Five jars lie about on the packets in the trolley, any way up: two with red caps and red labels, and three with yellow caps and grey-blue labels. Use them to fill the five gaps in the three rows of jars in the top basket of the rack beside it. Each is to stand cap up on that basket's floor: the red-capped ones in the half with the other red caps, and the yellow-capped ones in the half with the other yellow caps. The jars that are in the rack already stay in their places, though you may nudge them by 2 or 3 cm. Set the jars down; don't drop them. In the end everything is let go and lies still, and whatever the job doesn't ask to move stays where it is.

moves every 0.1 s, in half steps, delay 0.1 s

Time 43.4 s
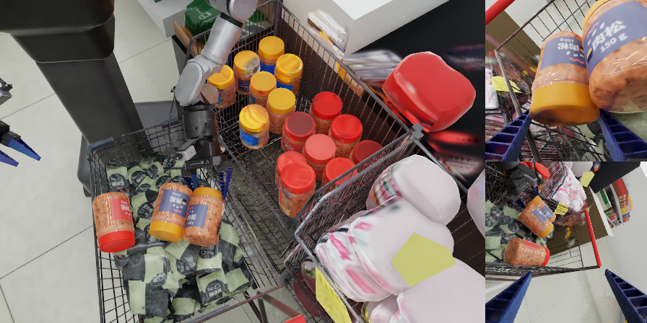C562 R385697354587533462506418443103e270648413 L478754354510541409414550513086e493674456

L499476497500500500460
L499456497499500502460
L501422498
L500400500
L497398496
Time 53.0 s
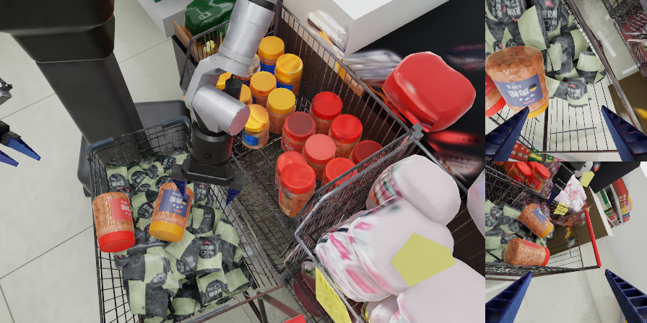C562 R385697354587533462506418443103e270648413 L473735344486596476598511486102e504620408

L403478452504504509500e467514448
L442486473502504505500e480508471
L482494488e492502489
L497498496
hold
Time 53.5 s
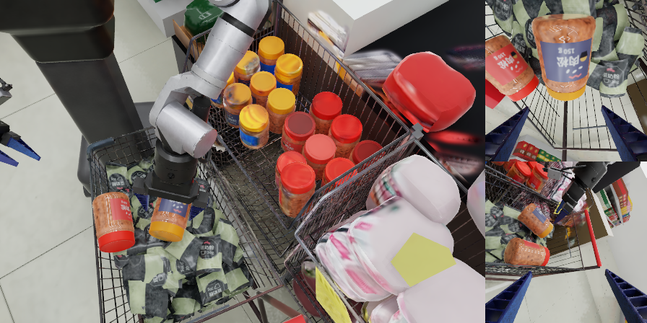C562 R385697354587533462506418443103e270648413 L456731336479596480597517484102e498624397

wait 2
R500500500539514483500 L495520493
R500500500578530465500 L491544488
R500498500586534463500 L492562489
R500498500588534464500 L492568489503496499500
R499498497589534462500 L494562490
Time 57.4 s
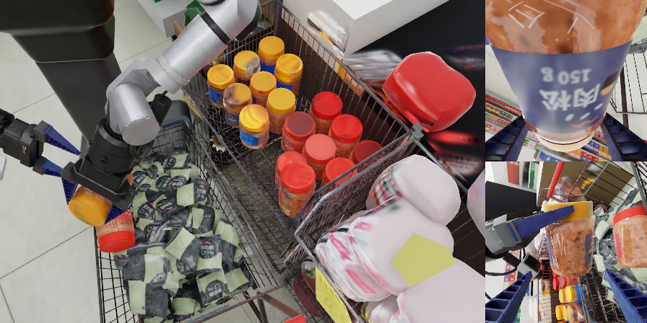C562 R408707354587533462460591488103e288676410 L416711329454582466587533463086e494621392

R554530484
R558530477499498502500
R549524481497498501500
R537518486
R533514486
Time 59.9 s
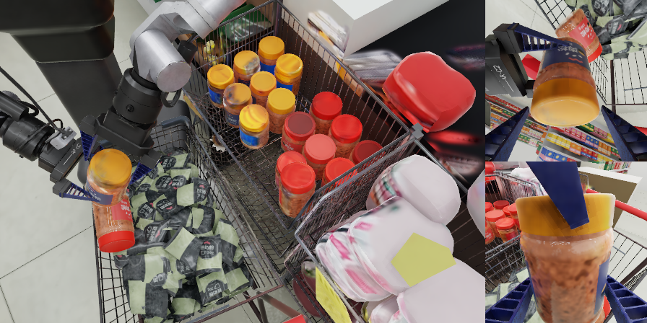C562 R425715348586534463466485407085e302678395 L429696347454581465587533463095e506611415

L502506505502500501460
L503506504502500501460
R501496498500500500520 L502506505500500500460
R500496500500500500520 L502506505501500498460
R479490509500500500516 L516510500
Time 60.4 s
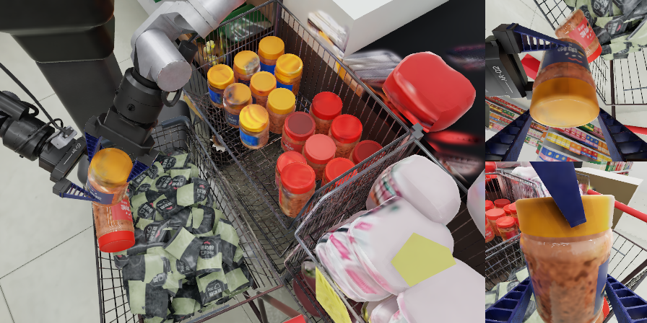C562 R425715348587534463467483407094e301677395 L429697348454582465587533463086e506611416

R454486518 L528508486
R440482522 L549504481500492500490
R437480523 L555498482503488499490
R452486517 L544496485501490498490
R451488514 L541490488501488498490
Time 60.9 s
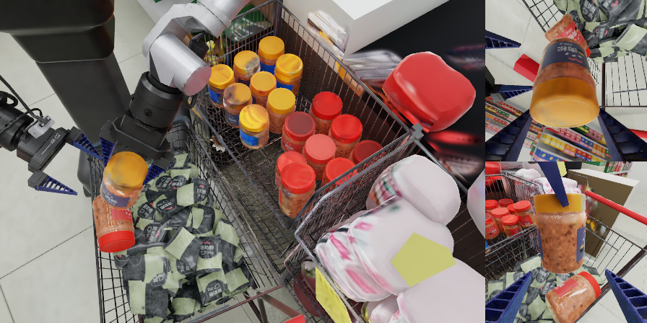C562 R413711352586534463467483407103e290672399 L438698345456582465588533467086e507611419

R439486517 L546484491502484496490
R448492512 L538484489500486496490
R448496503 L530478491501486498490
R435498499 L535472494502484496490
R445502497 L527476492499488497490
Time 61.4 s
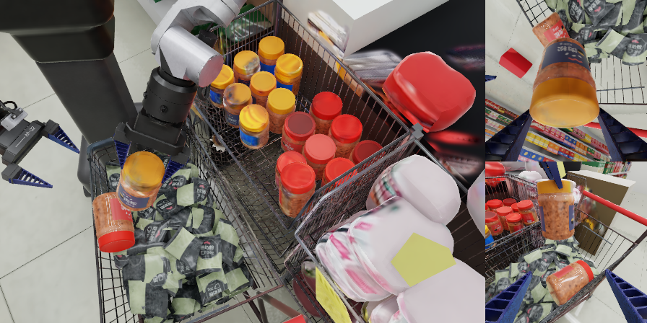C562 R399708354587534463467483407103e279662405 L448695344463585462593532480086e508609424

R461482501 L537466495502482496490
R461462504 L557454497506470494490
R459454505 L561444492503470495490
R459456505 L560444494503474495490
R476476503 L536466492499486497490
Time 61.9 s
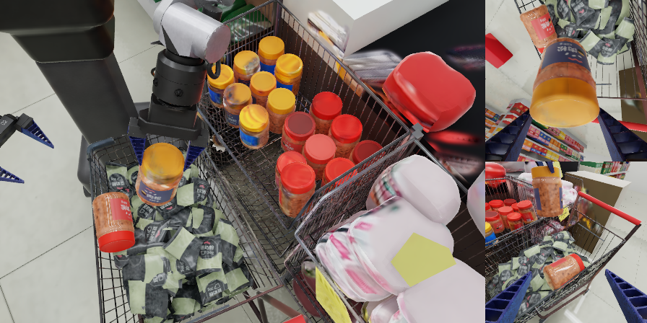C562 R388702355586534463467483407103e272650408 L459687344473588460596529500086e508606431

R493494501 L509484491
R499502502 L502496496
L504498497
hold
hold
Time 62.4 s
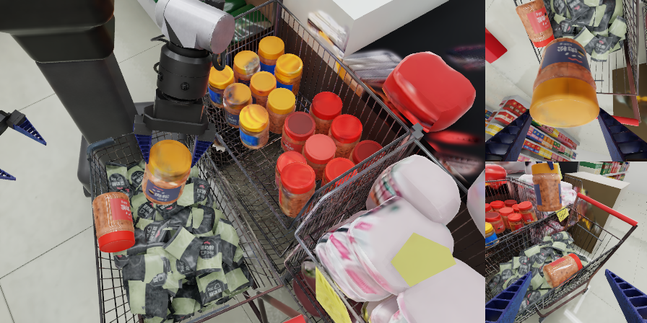C562 R385699355586534463467483407103e270645410 L464683344477588458596528506086e509606434

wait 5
L513502500501496498490e500500504
L553508506500486496490e502500522
L607518522502472492490e503502549
L654530543504458489490e502506572
L685538569505448487490e497508589
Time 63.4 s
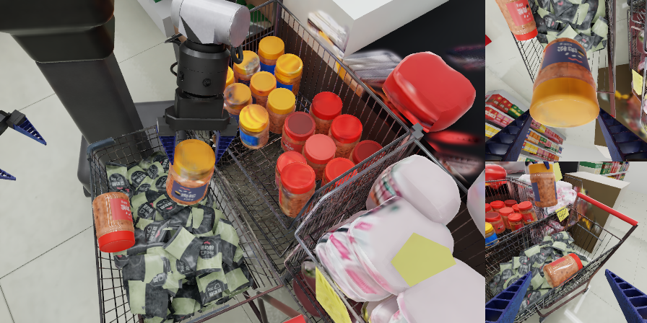C562 R385699355586534463467483407103e270645410 L480685346488589456595523520086e508606441

L701544603505442487490e489512603
L704552643508436489490e477516613
L693558681510434490490e465522618
L666564709512434491490e455526617
L627570727512434495490e445528609
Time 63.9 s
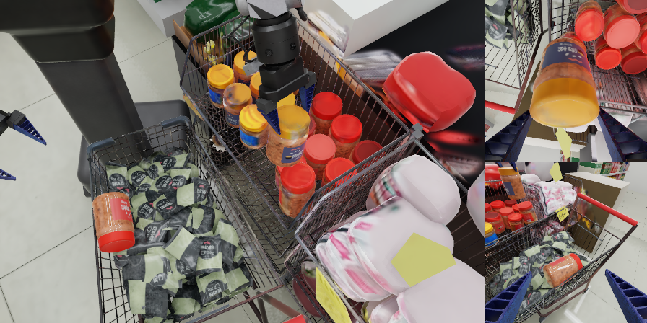C562 R385699355586534463467483407103e270645410 L532697382523590464571510570086e503611469

L587572730513438498490e437530598
L550570721513446500490e435532585
L518566697511452504490e436530572
L497558660507460504490e443526553
L487544616505472503490e457520538
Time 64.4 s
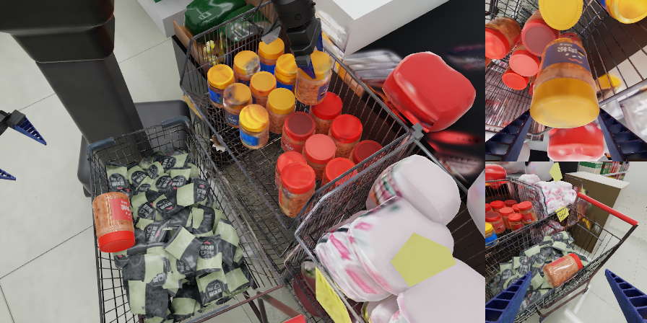C562 R385699355586534463467483407103e270645410 L550714437536593489527501596086e487618492

L488526568505486503490e473512520
L495510527e492504507
L500502504
hold
hold
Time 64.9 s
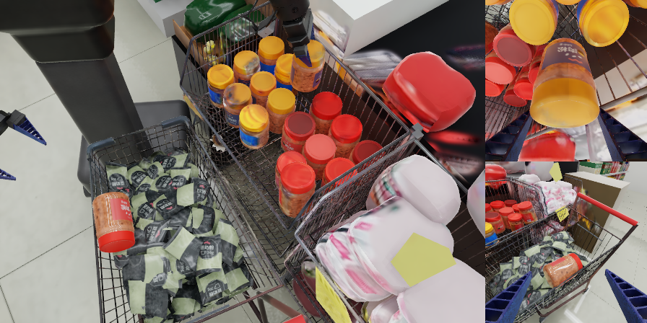C562 R385699355586534463467483407103e270645410 L548719449536593495518499598086e482621497

hold
L504512505
L511524508501500498490
L511542506
L505556503
L500566500
L500570500
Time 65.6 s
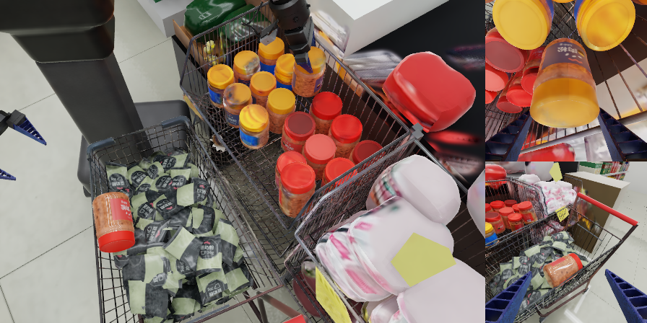C562 R385699355586534463467483407103e270645410 L550728451537593495518498598086e484628496

L498550499
L498552499
L500564500
L496552500
L498548499
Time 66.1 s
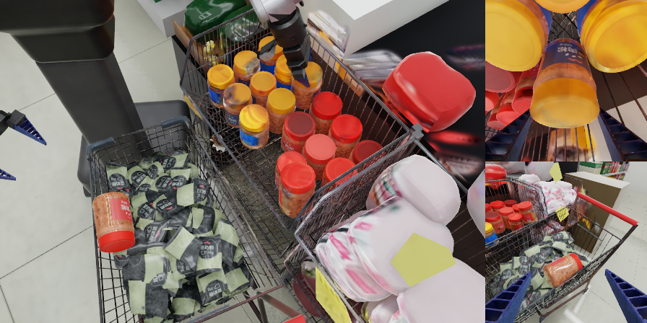C562 R385699355586534463467483407103e270645410 L550744451537593495518498598086e485640494

L501558498
L497556501
L500544500
L500532500
L498526499
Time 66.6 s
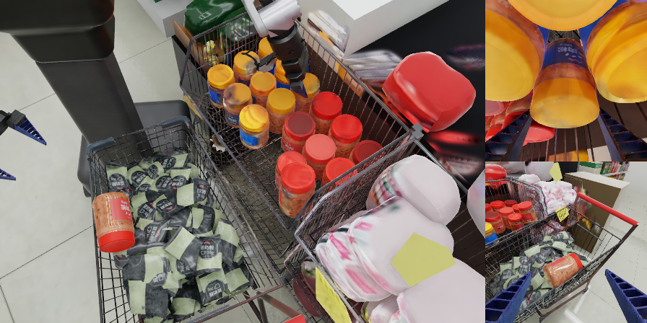C562 R385699355586534463467483407103e270645410 L550756451537593495518498598086e485649491

L500518500
L500514500
L500508500
L500506500
L500504500
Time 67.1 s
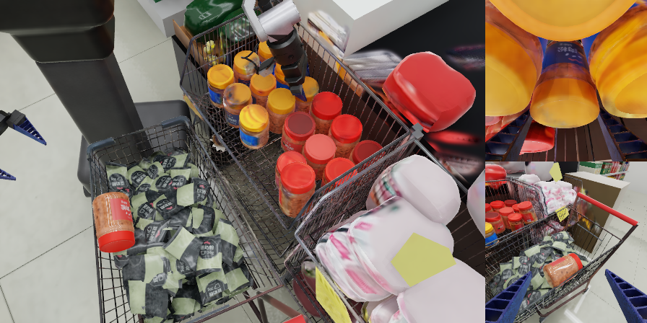C562 R385699355586534463467483407103e270645410 L550760451537593495518498598086e485652490

L497504501
L496504500500500500514
L496504500500500500508
L495482502499498502505
L498458499
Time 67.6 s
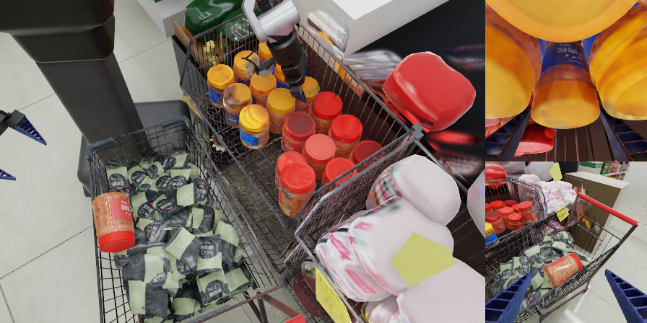C562 R385699355586534463467483407103e270645410 L550760451537593495518498598094e485651490

L494432490497506505510
L483418477494510515510
L476424464491514520506
L471438457490516522500
L468446458493516521500
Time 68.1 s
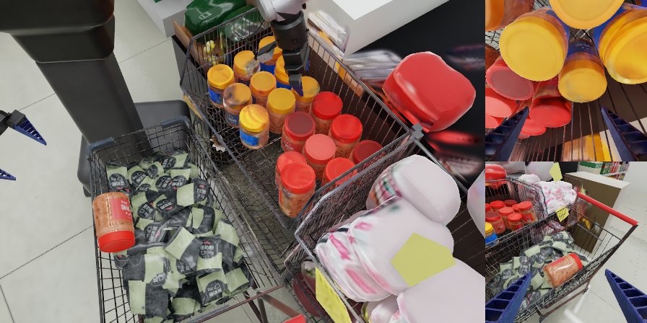C562 R385699355586534463467483407103e270645410 L545743444523596487524508597102e490634491

L471448457494514519500
L486470476496506511500
L500492496
L500500504
hold
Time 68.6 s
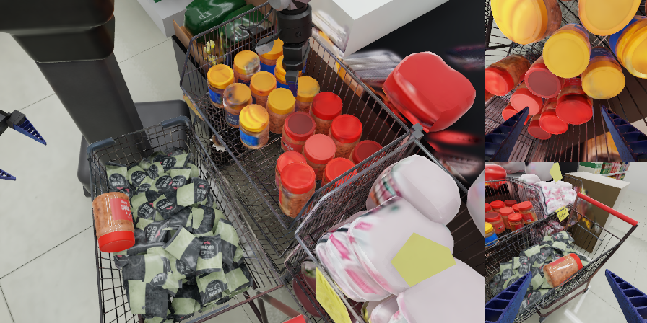C562 R385699355586534463467483407103e270645410 L540735437511598481530515594102e493626488

hold
L502496496501502498500e501496498
L512484479500506496500e510488490
L521468450498510495500e521478475
L525454425497514494500e530470462
L522446401496520491500e537462449
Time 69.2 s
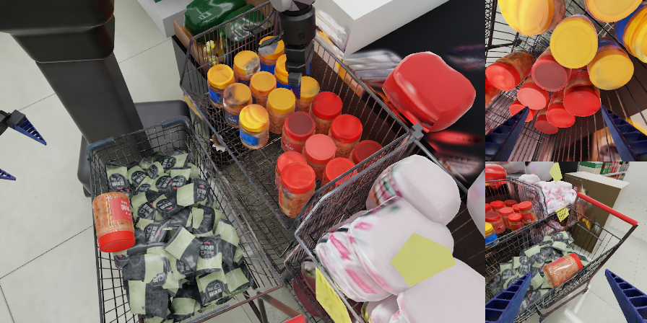C562 R385699355586534463467483407103e270645410 L543731430513597480535514592102e496623484

L511442376496526491500e541458433
L491442354497530494500e542458418
L465446339496532495500e540458406
L434456329496536500500e534462396
L400470329495540504500e528470386
